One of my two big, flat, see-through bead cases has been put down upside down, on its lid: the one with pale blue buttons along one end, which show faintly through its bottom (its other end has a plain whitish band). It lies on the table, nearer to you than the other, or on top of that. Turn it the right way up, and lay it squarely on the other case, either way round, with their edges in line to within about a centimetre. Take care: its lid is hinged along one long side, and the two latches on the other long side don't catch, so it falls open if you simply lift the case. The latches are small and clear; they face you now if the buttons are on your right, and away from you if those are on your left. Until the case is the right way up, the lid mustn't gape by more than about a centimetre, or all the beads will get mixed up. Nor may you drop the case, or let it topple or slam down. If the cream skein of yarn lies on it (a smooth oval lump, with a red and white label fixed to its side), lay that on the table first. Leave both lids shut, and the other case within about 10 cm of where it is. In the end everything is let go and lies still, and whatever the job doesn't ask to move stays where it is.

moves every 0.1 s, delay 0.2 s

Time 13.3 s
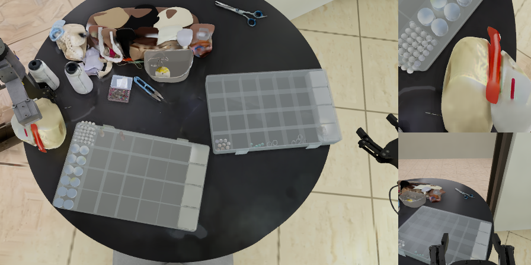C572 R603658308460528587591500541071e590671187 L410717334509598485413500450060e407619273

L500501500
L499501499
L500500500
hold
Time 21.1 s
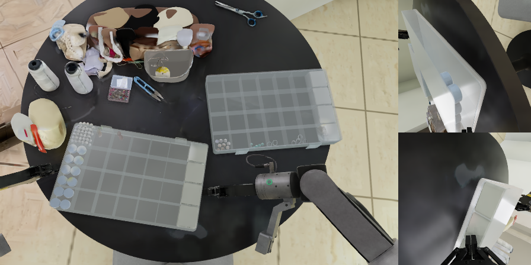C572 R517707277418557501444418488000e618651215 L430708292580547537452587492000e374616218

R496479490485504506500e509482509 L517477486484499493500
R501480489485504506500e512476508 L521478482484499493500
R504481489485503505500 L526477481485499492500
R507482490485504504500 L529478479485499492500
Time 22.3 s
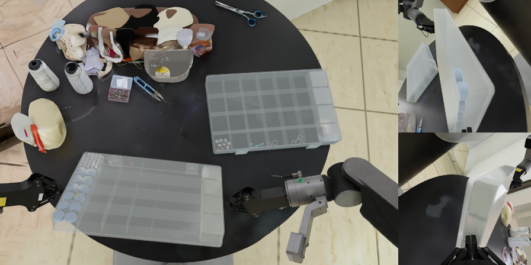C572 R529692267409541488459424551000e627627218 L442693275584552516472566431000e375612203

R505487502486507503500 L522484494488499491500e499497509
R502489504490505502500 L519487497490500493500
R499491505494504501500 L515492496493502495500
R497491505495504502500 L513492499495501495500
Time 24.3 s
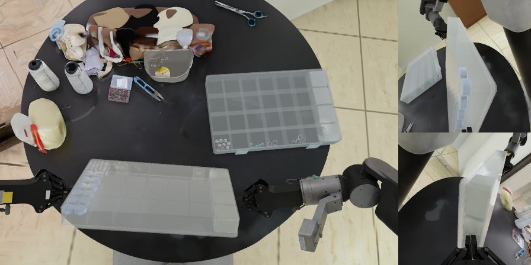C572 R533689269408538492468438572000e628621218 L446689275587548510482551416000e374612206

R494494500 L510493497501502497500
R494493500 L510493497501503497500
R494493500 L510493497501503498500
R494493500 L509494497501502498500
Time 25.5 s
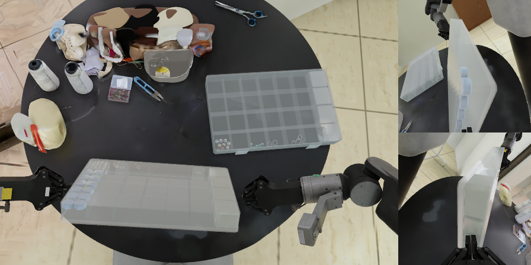C572 R533688272407537495474446580000e628620219 L447687278589544509488543410000e374613209

R496492516486510501500 L510492515486496492500
R496495516486510501500 L510492516485496493500
R497497515485510501500 L509491515486495493500
R497498514486510501500 L509490515487495493500
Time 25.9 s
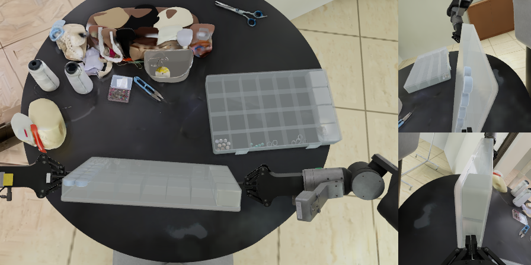C572 R533686278407536500486462591000e628620219 L447686283592539508498524403000e374614214

R496499513487510501500 L509491514487495493500
R496499510489508502500 L508492512490496494500
R495499507491506503500 L508493510492497495500
R495499507491506503500 L507494510492497496500
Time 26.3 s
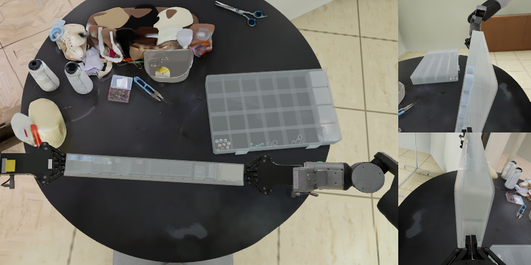C572 R534686286407537508502482598000e627621219 L448685290594534510510503401000e374616218

R496499506490506503500 L507495509492498496500
R496499506491505503500 L508496509492498496500
R496499506491505503500 L508497509491497496500
R496499507491506504500 L508497508491497495500
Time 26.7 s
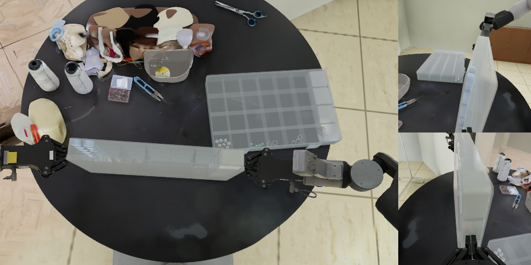C572 R534686290407535513512496599000e627623219 L448684294594532513517489402000e375617221

R496500507491506504500 L508497507492497495500
R495499507491505505500 L508498506491498496500
R494499506492505505500 L509498506491498496500
R494495507490506505500 L510494508490497495500
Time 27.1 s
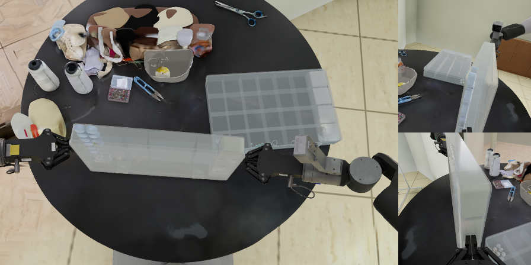C572 R535687294407534518522510597000e627625219 L449685299594529516524474406000e375618223

R493492507488506506500 L511491509489497494500
R493477507488507507500 L511478508488497494500
R493463507487508508500 L512466507487497494500
R493455502487508508500 L512455504487497493500
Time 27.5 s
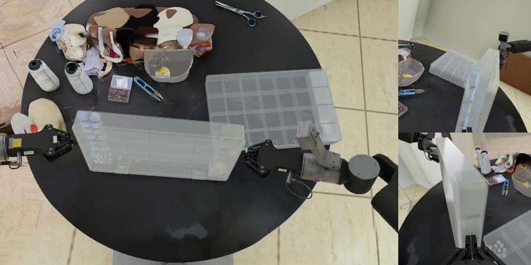C572 R535686298408531523532528591000e627625219 L449684303594528519530457415000e375618224

R493453497487508507500 L512452500487497493500
R498461496486507506500 L517458500487497494500
R504469498486506506500 L522465501487498494500
R515484505486507506500 L532480502487499494500
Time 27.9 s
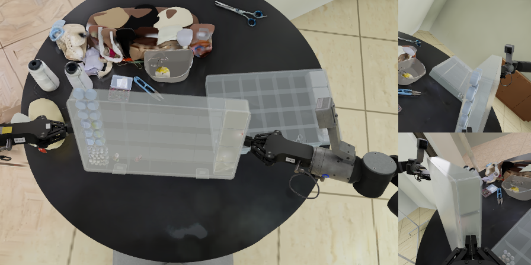C572 R536671301409527531541550576000e628612219 L450670306594527522534437430000e375615220

R522494509486506506500e497482503 L540491505487498494500
R514499506492504504500e498491504 L532495500492501495500
R514501506493503503500 L532496499494502496500
R519500510490503504500 L538498504491500496500
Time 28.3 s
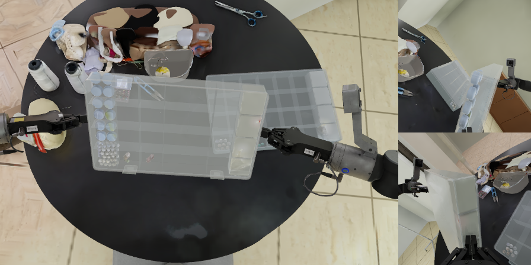C572 R545666305411528537546567559000e627602219 L459666309594526523534422447000e375616223

R525500515491505504500 L544499502490501496500e504512519
R524499516492505505500 L543499503491500496500e505513520
R524500516492504504500 L543498504492500496500
R524499518492504504500 L543498504492501496500
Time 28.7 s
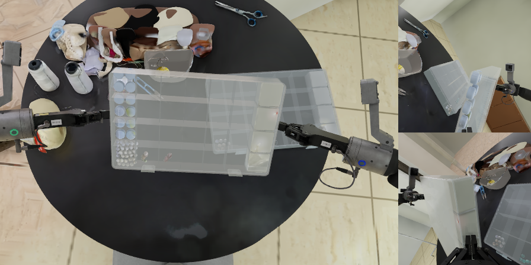C572 R557669310413531540547576544000e627603219 L470668313593527525535415461000e376618229

R511496511496502504500 L531495500496502496500
R510496511497502504500 L530495501496501497500
R515498513494502504500 L536498506493499498500
R522498519493503503500 L542497506493500497500
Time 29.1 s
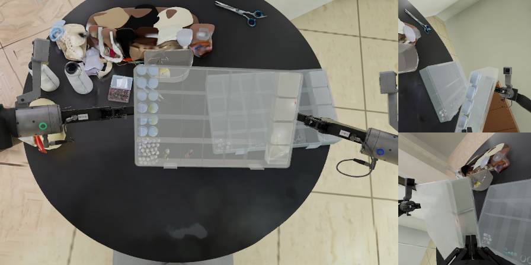C572 R566671316415533542549580535000e628608219 L480670316593528525535412469000e378621236

R510494513497502503500 L531493502496502497500
R509493514497502504500 L530495502496501497500e509513516
R514497515494502503500 L536497507494499497500e513517520
R520496523494504503500 L543498506492500497500
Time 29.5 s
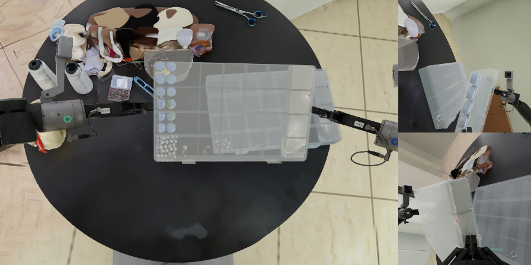C572 R576673321418538542550583524000e628617219 L489672320592531526536409479000e382624243

R508492515498502504500 L531495501495501497500
R506493516498503503500 L530497502496501497500
R511501516494502502500 L535502506493499498500
R516504521493503502500 L541505506492499498500e522525520
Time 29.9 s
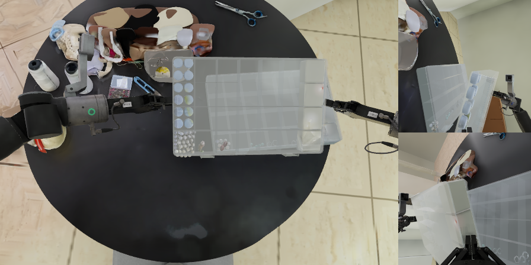C572 R586676327421543544552584513000e626627222 L499674324591533526536407490000e387629250

R504495516498502504500 L529501501496501497500e515524509
R503497516498502503500 L529501501495500496500
R507508516493502501500e493501524 L534507504492499498500
R510509520493503500500e494491529 L537507504491499497500e532545506
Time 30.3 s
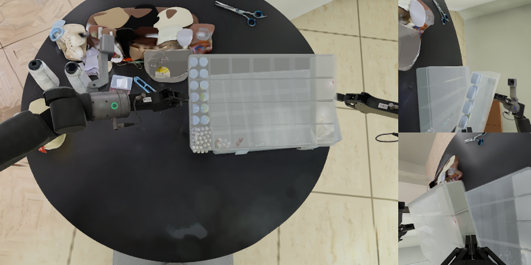C572 R597681333425550544555583500000e623633229 L509680328589537527538407501000e395638255

R501499515497501501500 L529500501494499495500
R496498513497501501500 L525500500494499496500
R494504511495501501500 L523503501494500498500
R495505510495501500500 L524501499494500497500
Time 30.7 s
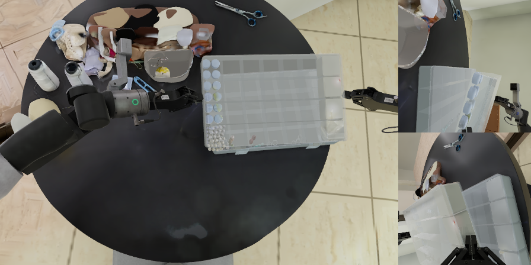C572 R604686337430557543558581489000e622632236 L516685331588540527538408512000e402648257

R492500510497500501500 L521499498495500497500e521520500
R490499509498499501500 L520496498496501496500
R486496508 L517494497498501496500
R484496507498499502500 L515494497498501497500e515515497
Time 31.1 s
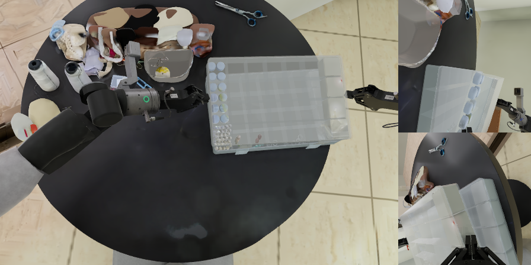C572 R609691339435564542561576479000e621628241 L521690332586544525539411522000e410656257

R484498506497499501500 L514495496497501497500e518518495
R484497505498498501500 L515493496497501496500
R483496506498499502500 L514494496497501497500
R483497506498499502500 L514494496497501497500e517513497
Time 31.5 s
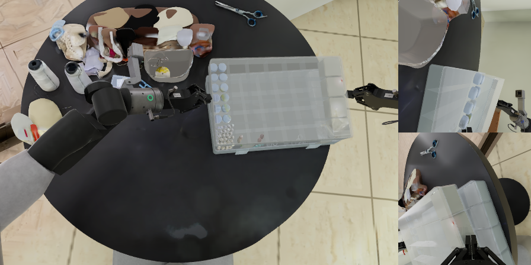C572 R610693340438567540563573474000e621626244 L522692333586545525539412526000e415661255

R483497505498498501500 L514493496497501497500e520516495
R483496505 L515491496498501496500
R481493505500498503500 L513491496500502496500
R480493505501498504500 L512490496501502496500e507504499
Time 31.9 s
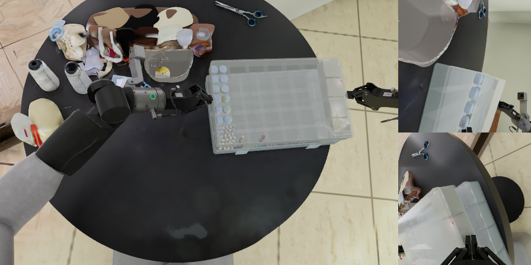C572 R611695341441571539565570470000e620624245 L523694333585547523540413531000e418664254

R480493504501497505500 L511490496501502497500e507504499
R481493503501497505500 L512489495501502497500
R481493503501497504500 L512489495501502497500
R480493503501496504500 L512489495501502497500
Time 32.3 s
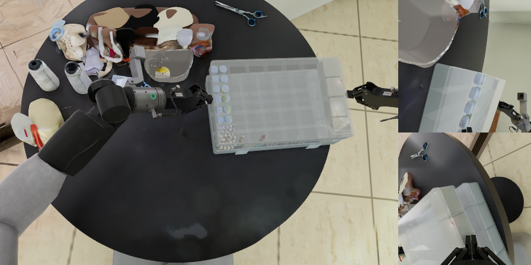C572 R611695341441571539564570469000e620624245 L523694333585547523539414531000e420665254

R480492504501497504500 L512489495501502496500
R480492504501497504500 L512489495501502496500
R480492503501497504500 L512488496501502497500
R480492504501497505500 L512488496501502497500
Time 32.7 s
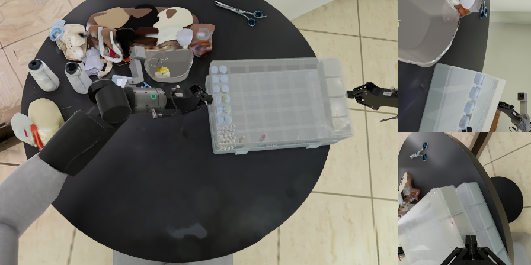C572 R611695341442572539565570469000e620624245 L523694333585547523539414531000e420666254

R480492504502497505500 L512488496501502496500
R481493504501497504500 L512488495501502496500
R481493503501497504500 L512488495501502496500
R481493503501497504500 L512488496501502496500
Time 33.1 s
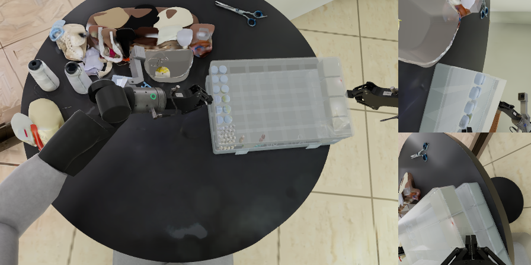C572 R611695341442571539565570470000e620624245 L523694333585547523540414531000e420666254

R481493503501497504500 L512488496501502496500
R480493503501497504500 L512488496501502496500
R480496504501497504500 L511491497501502496500
R480498505501497505500 L510495499501502496500
R480501505501497505500 L510498499501502497500e515511495
R482502503500497504500 L510499497501502497500e519514492
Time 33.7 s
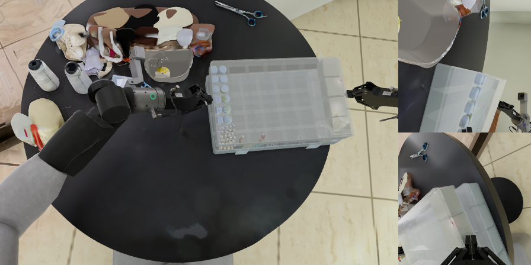C572 R611695341442571539565570470000e620624245 L523695334585547523539413531000e420666253

R483503502500497503500 L512497496500501496500
R483502503501497504500 L510498496501501497500
R483502503501497504500e496497508 L510498497501502497500
R484502503500498504500e496496508 L510498497501502496500e516510493
